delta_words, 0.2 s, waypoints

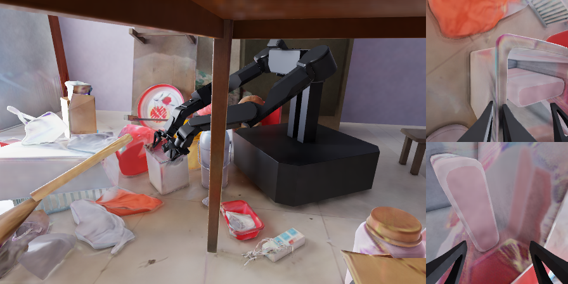R -292 529 1348, -54 81 -22, -62 -56 -56, 77. L -204 534 1219, -47 86 20, -60 -48 64, 10. Camera 731, 0 34 94, 100 0 0

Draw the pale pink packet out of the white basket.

R down 29 away 1 tipaway 1 tipright 1 open 1 L right 1 down 1 near 2 tipaway 0 close 5
